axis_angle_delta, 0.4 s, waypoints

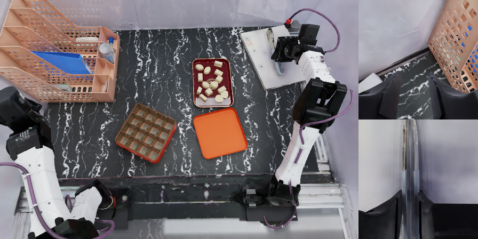R 595 -415 32, 67 13 -73, 10 -99 -8, 20. L 259 518 245, 47 78 -42, 88 -46 13, 39. Camera -10 23 894, 34 0 -94, -1 -100 -1

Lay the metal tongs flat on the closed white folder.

right position: 0.0 0.0 0.0; gripper: 6.6
left position: 0.0 0.0 0.0; rotation: 0.87 -0.32 0.37 0.2; gripper: 4.0
